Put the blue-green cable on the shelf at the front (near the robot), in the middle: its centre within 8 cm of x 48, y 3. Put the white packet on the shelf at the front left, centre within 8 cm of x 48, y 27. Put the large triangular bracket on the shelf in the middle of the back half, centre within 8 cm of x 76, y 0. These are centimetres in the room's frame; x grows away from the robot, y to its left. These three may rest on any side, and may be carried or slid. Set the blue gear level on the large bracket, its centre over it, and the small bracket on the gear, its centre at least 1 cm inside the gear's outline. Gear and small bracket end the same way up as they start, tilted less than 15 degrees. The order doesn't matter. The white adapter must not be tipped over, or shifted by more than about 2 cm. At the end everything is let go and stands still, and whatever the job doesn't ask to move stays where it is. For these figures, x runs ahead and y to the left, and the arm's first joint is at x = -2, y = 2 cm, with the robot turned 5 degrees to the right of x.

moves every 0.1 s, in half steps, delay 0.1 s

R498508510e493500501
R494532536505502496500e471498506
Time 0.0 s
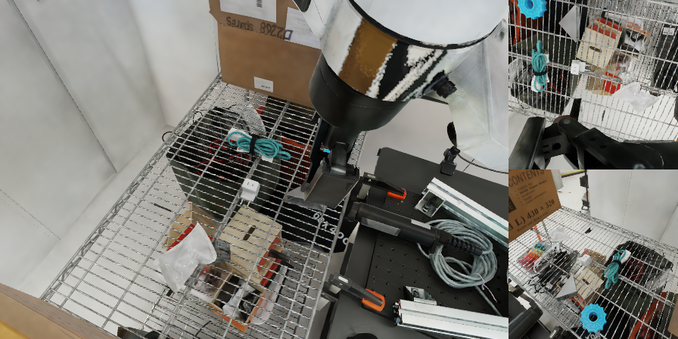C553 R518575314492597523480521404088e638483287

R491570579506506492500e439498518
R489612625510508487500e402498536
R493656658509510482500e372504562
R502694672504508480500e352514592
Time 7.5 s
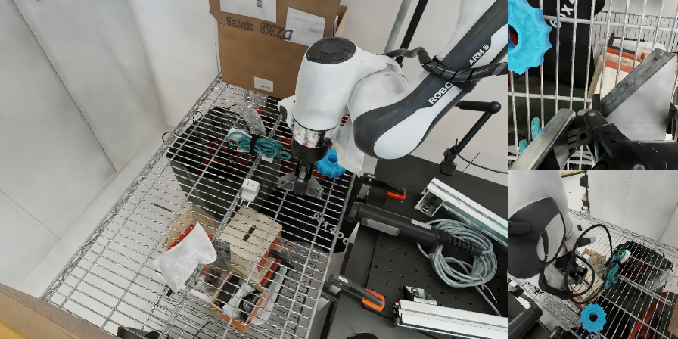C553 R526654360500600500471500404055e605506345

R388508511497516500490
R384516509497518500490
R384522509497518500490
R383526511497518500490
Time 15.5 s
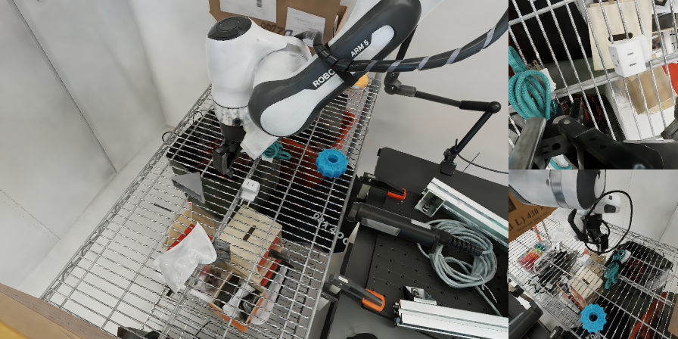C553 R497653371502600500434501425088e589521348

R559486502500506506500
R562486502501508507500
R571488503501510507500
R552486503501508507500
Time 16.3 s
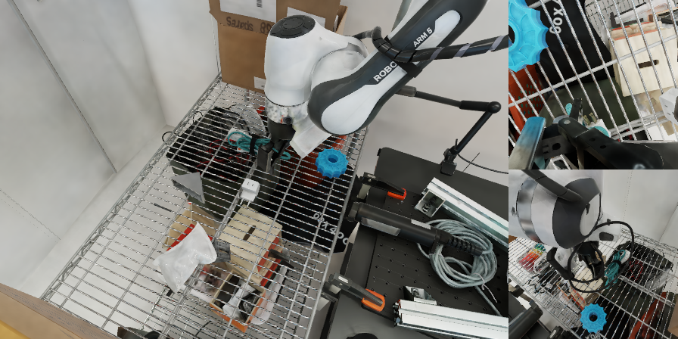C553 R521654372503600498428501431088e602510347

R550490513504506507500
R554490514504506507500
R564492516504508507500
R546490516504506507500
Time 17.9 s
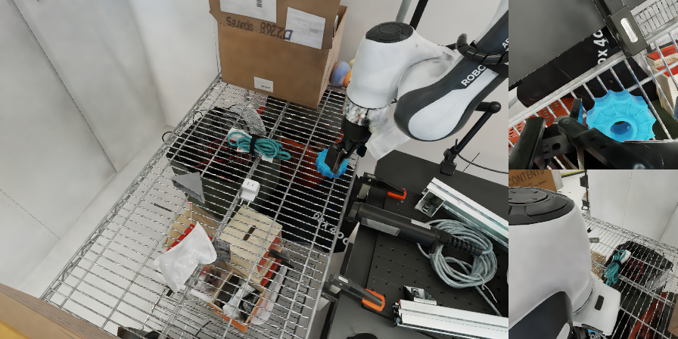C553 R559658374503600497419501442088e616501343

R481500524505496509500
R481504524505496506500
R478508524505498506500
R474508522504498507500
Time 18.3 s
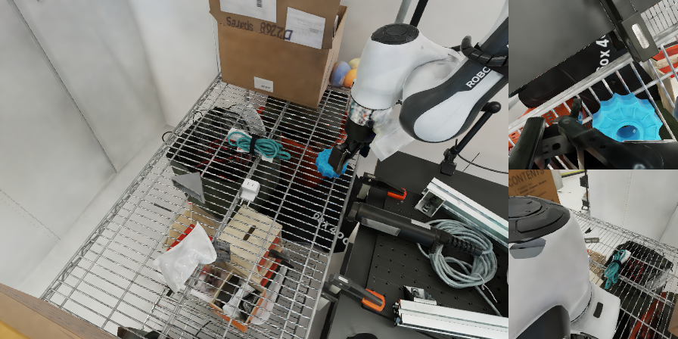C553 R561659375503600498419501442088e617501343

R469506519504498507500
R465504517504498507500
R463504518504496507500
R463504518502496506500
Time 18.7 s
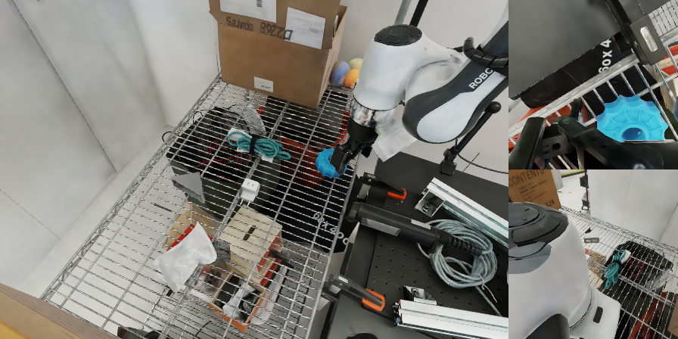C553 R562659375502600498419501442088e617501344

R463504518502498506500
R466504519502498506500
R473504518
R485506513
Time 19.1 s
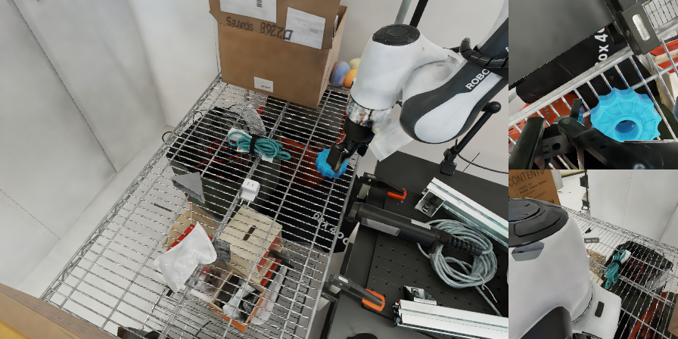C553 R558659376500600500419500441088e616501344

R494504508
R498502504
hold
hold
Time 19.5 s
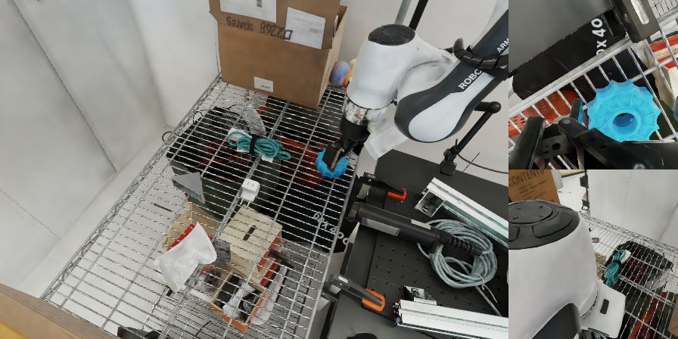C553 R557660377499600499419499441088e615502345

R503498497
R503498497
R503498497
R503498497
R503498497
R503498497
R503498497
R503498497
R503498497
R503498497
R503498497
R502496499
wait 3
R502512499
R502530499500498500500
R500548500
R494566500
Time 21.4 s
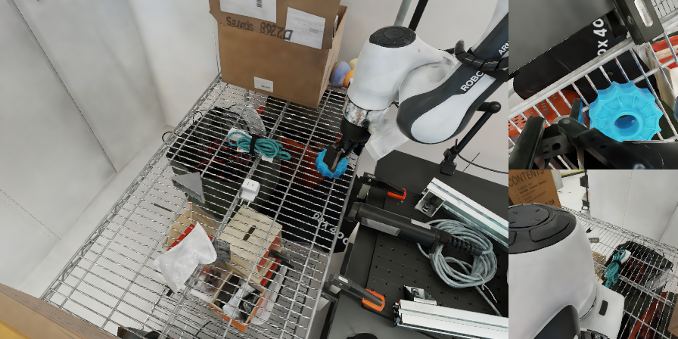C553 R558662377499600501420500440088e614504347

R481568511
R468564527
R460550542
R458538546
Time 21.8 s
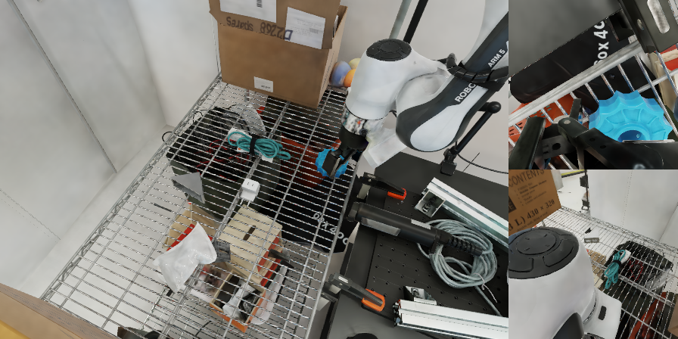C553 R557667378499600500420499440088e612507349

R466530540
R473526531
R483524520499496496500
R486522512498496494500
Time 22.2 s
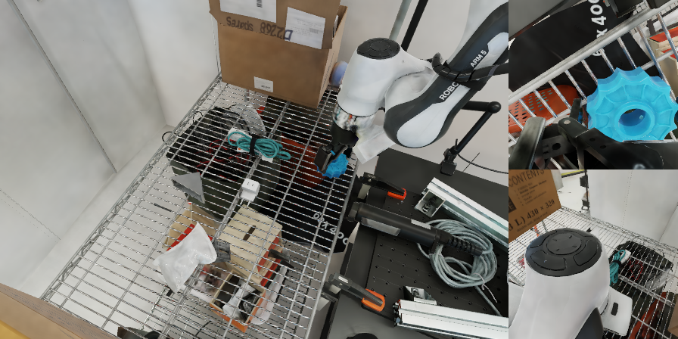C553 R553668383497600501419498441088e611510352

R490520506496496495500
R492520506496496495500
R494518505496496495500
R494518505496496495500
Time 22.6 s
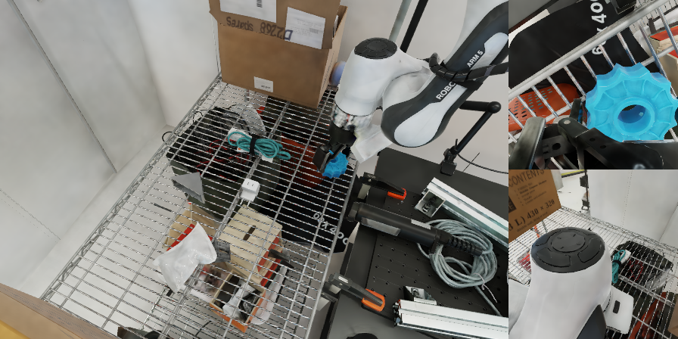C553 R553669383498600501419499441088e610511352

R493516504497496497460
R491512502497498500460
R494508500497498500460
R497506497497500500460
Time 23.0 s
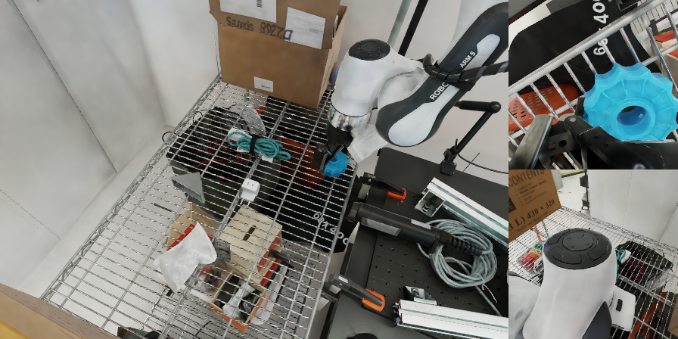C553 R552670384500600500420500440081e610512353

R499506496500500500460
R502506496500500500460
R502506496
R502506496
R502506496
R502506496
R502464496
R502422496
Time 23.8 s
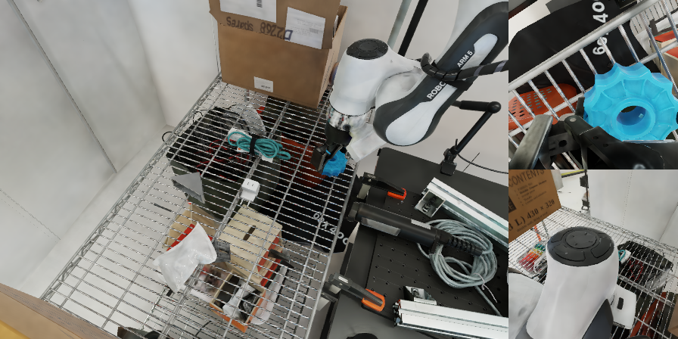C553 R552670384500600500420500439081e610512353

R503422497
R514430504
R525450502
R529468494
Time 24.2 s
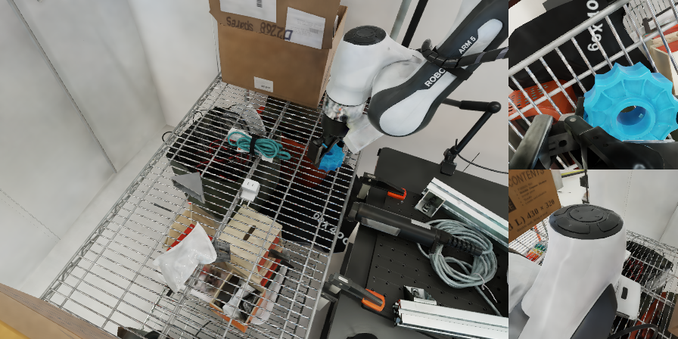C553 R549663385499600499421499439081e612509352

R526476491
R525476492
R520476496
R513480500
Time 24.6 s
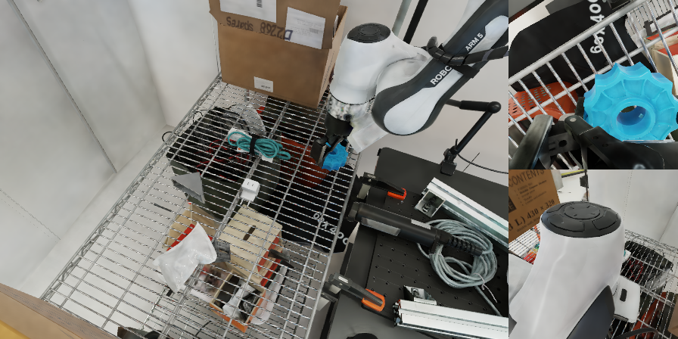C553 R551662384500600499420499439081e613507350

R506486500
R499494498
R496500498
R494504500
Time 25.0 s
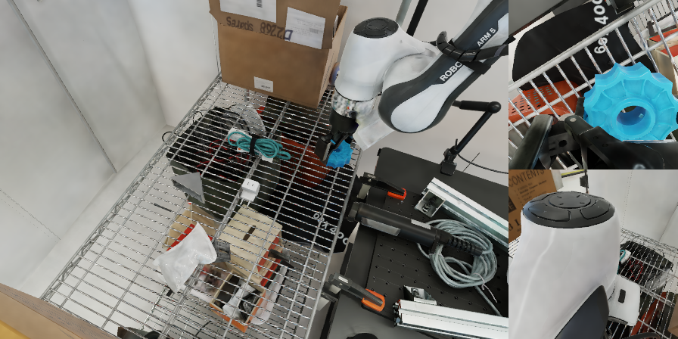C553 R553660383500600500421500439081e614505348

R496506501
R494506502
R494506502
R494506502
R494506502
R494506502
R494506502
R494506502
R495504504
R497504505
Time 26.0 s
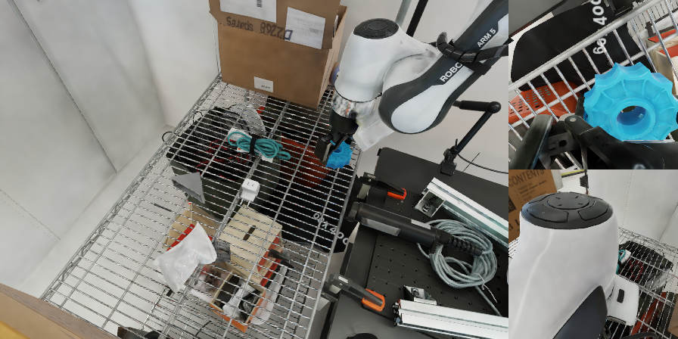C553 R552660383500600500421500439081e614505348

R498502504
R498500504
hold
hold
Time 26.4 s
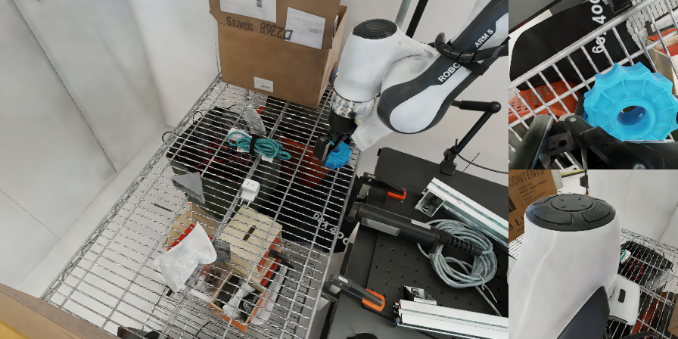C553 R552660383499600500420499439081e614506349

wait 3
R502470499
R502440499
R474430494500496500490
R456428488500492497490
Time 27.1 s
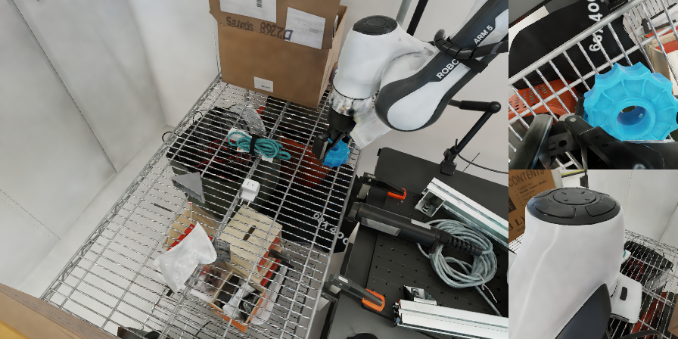C553 R549657384497600499420497440081e615505348

R439434481500490494490
R454454484500492494490
R447470484500490494490
R440482485500490494490
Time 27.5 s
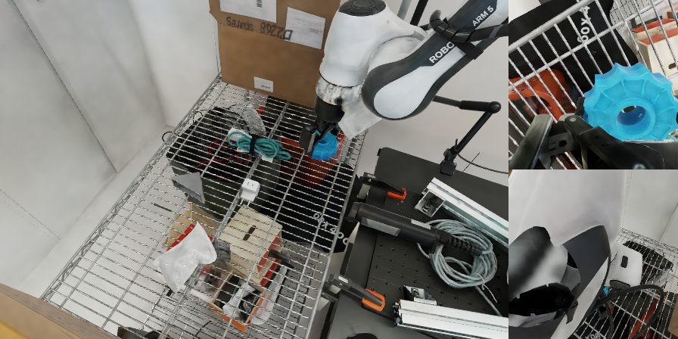C553 R540650382497600500422497437081e614503345

R425486483500488494490
R432492482499492496490
R423496481499492496490
R419500482499494496490
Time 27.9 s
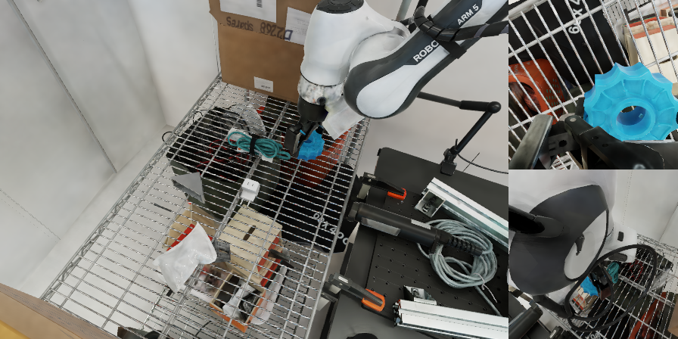C553 R530648380498600500427499432081e609504345

R411500482499494496490
R426502484499496496490
R422502485499496496490
R419502485499494496490
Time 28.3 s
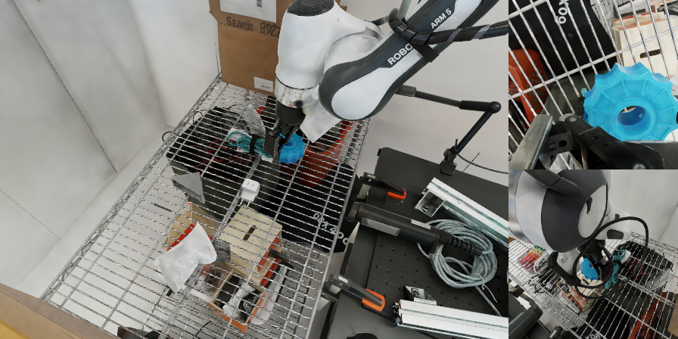C553 R518648377498600500430498429081e604508346

R409502486499494496490
R424502488499496496490
R422504488499494496490
R416506488499494496490
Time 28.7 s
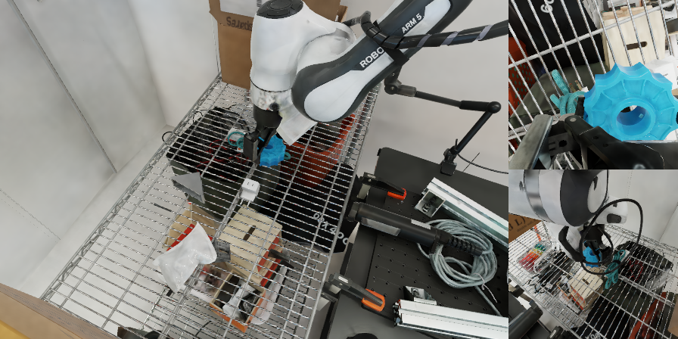C553 R506647375498600499433498426081e598513347

R407506487500492497490
R423506490500494497490
R420508489502492496490
R417508492502492496490
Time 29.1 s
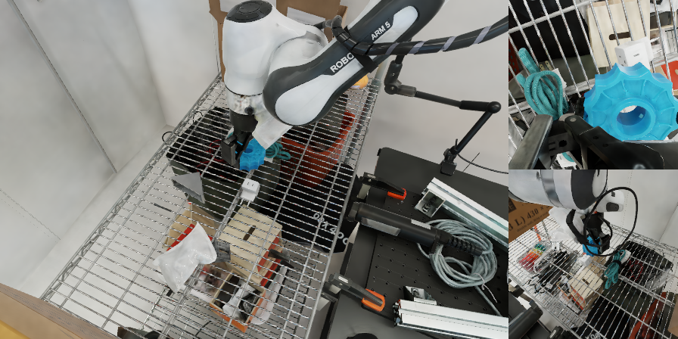C553 R494648372498600499435497424081e591518347

R408508491502490496490
R424508494502490496490
R420510495502490496490
R415512496502488496490
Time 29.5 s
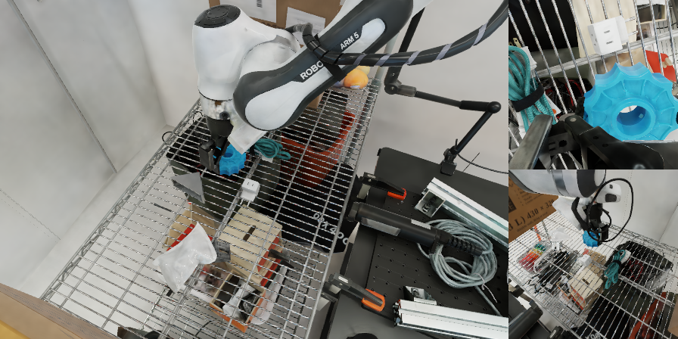C553 R483649369498600498438497421081e585525347

R407512495502488496490
R424510497502490496490
R425516498505490496490
R429520500505490496490
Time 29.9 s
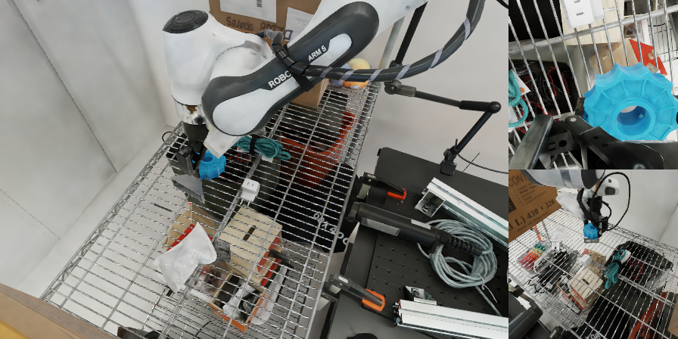C553 R471650367498600498442497419081e578533345

R433520502505492496490
R444518505505492496490
R460524508505494496490
R474528512505496496490
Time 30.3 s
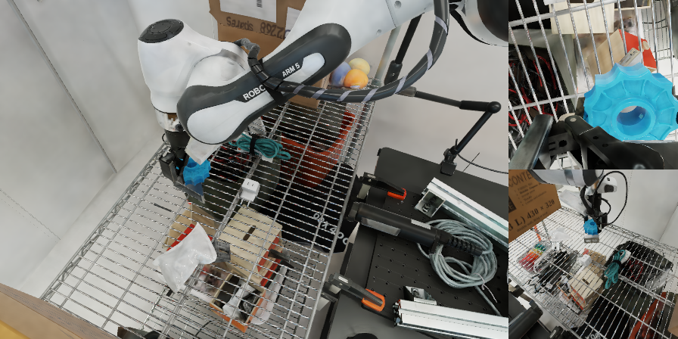C553 R463653365498600498445497417081e572541343

R482528513505496496490
R488524513505496496490
R489520512505496496490
R493512511505496496490
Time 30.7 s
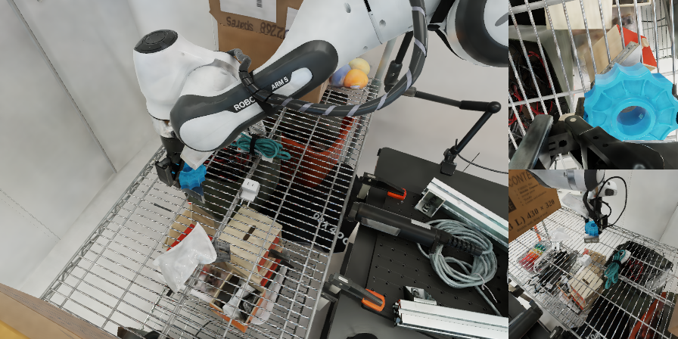C553 R461657365498600497445497416081e570546342

R495510510505498496490
R498512510505498496490
R498514510506498495490
R499510508506496495490
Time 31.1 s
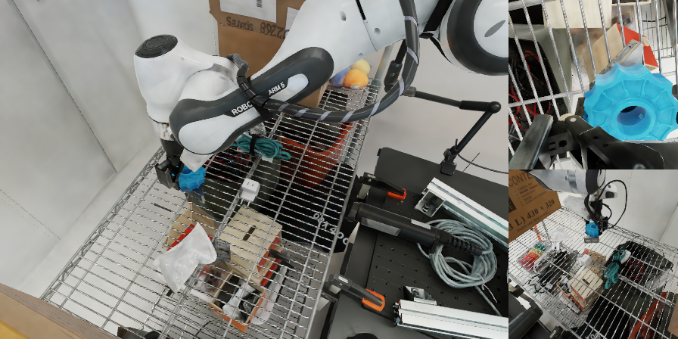C553 R460659365498600497445496417081e569548342

R499504508505496496490
R499500508506498498490
R499496508506498498490
R499496508506498498490
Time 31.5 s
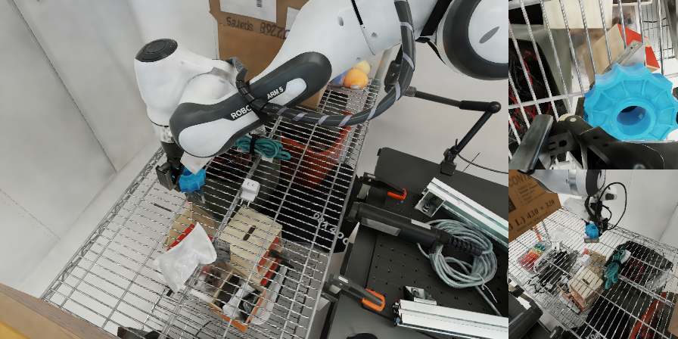C553 R460660365498600497445497416081e569549342

R499496508506498498490
R499496508505498496514
R501498504503500497507
R500498503503500497507
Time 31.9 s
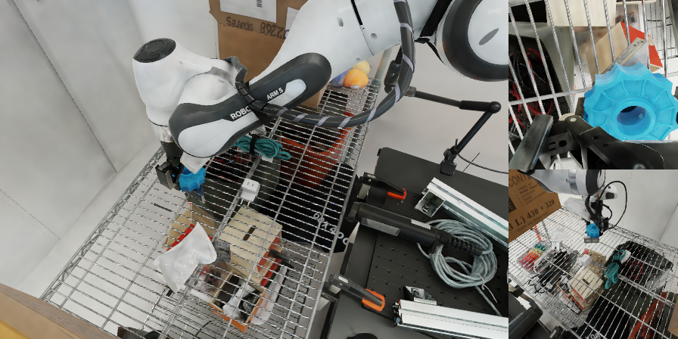C553 R460660366499600499446499416084e569549341

hold
hold
hold
hold
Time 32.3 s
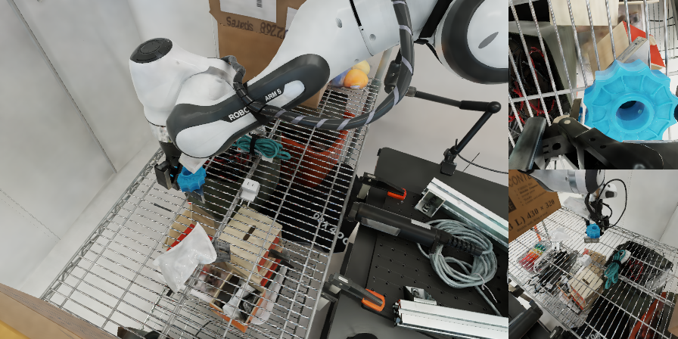C553 R460660367500600500447500415088e568549341

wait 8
R499482498
R499464498
R503432500
R509402498
R534402513497494500500
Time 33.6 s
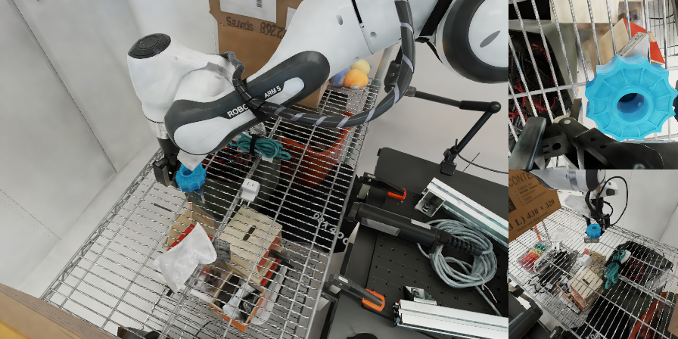C553 R459655368499600501446500416088e569547341

R562416526496490498500
R581440531495488497500
R597470533495484497482
R605490531495482497482
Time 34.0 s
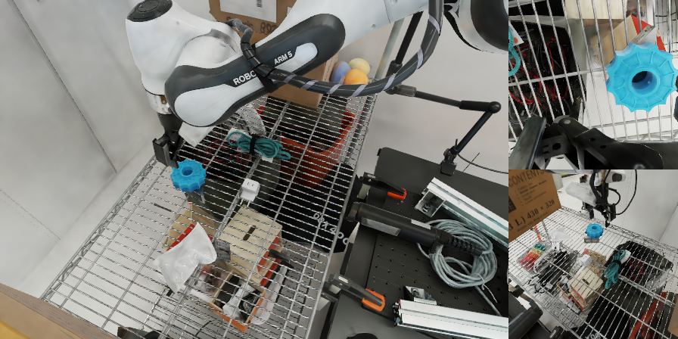C553 R464645375500600502448501415086e574540344

R601500527494480500484
R600504528496478501494
R598506529497478503500
R596504529497478503500
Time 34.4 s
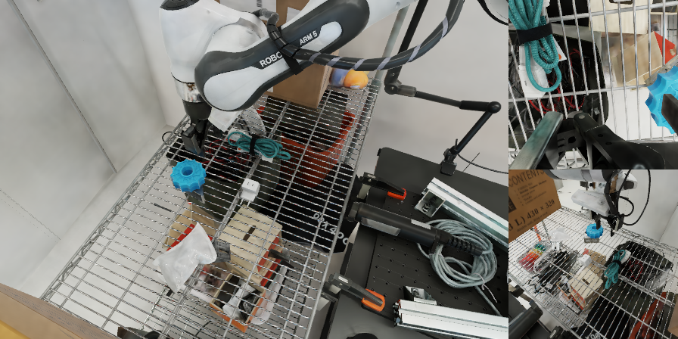C553 R477647383501600500453501412070e581535349

R596506529498478504500
R593506529498478504500
R586506524500480503500
R567500511500482503500
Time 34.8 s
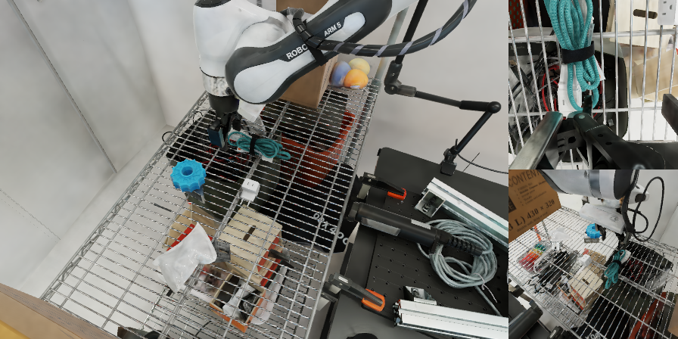C553 R488651391501600500459500409070e587532354

R558498506500484503500
R548494501500484503500
R545494501500486503500
R543494501498488504500
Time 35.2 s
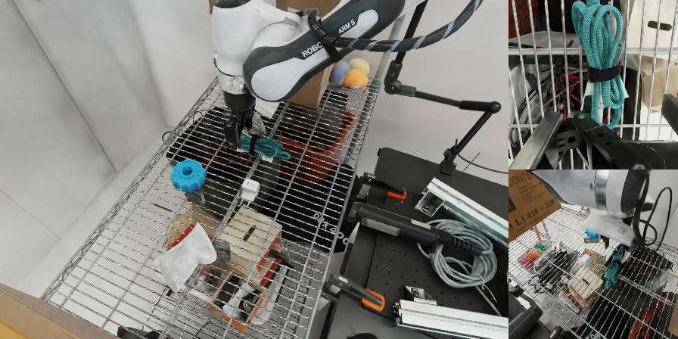C553 R495653394502600500463500407070e592531356

R540492500498488504500
R534492497498488504500
R530490495500488503500
R529490494501490504500
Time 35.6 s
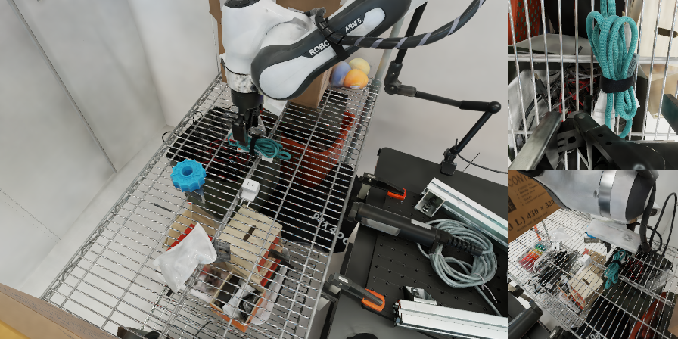C553 R498654396502600499465500406070e593530357

R527490495501490504500
R529490494500490503500
R526488494500490503500
R521486490498492504500
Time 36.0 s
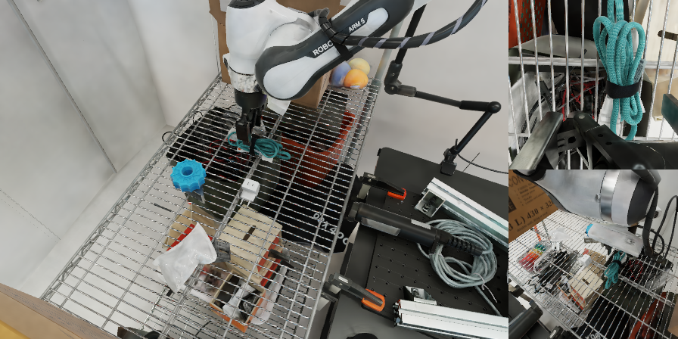C553 R500655397502600499466500406070e594530358

R517486489498492504500
R515486487500492506500
R514486486500492506500
R514486486500492503500
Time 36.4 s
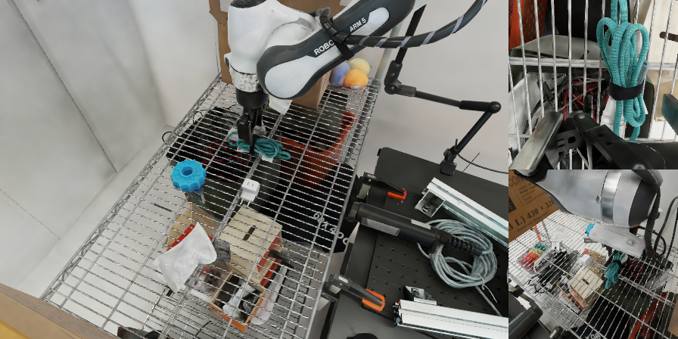C553 R500654398501600500467500406070e595530358

R518488484498494501500
R517494483
R511500482
R505504488
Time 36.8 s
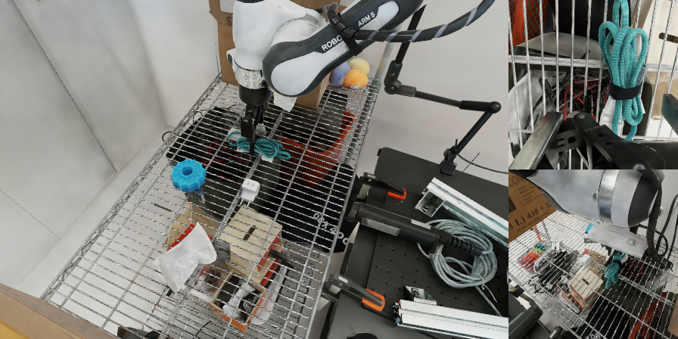C553 R502652397500600500469500405070e597527357

R499506493
R496504498
R496502501
R494502502
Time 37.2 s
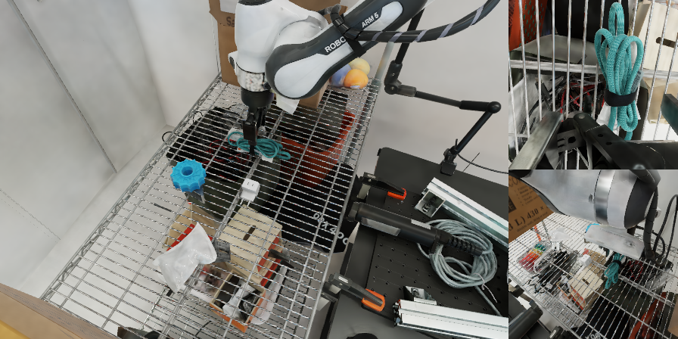C553 R502653396500600499470499405070e597526357

R494502502
R494502502
R495502504
R495502504
R495502504
R495502504
R495502504
R497504503
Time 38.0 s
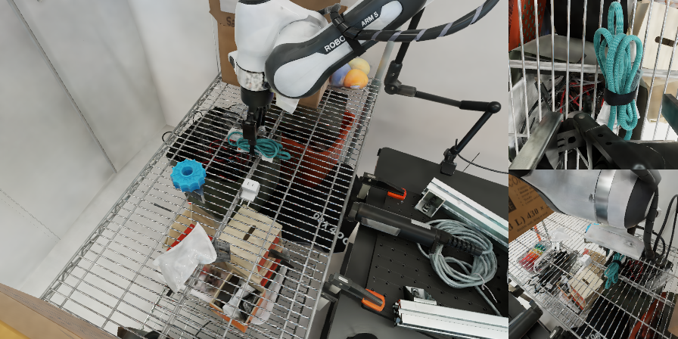C553 R502652396500600499469499405070e597527357

R497504500
R497504500
R497504500
R497504500
hold
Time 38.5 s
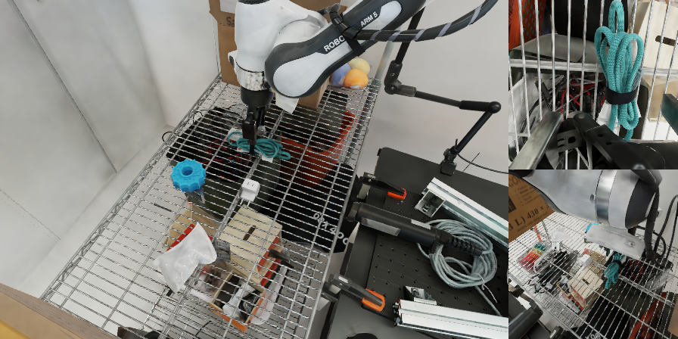C553 R502653396500600499469499405070e597527357

hold
hold
hold
hold
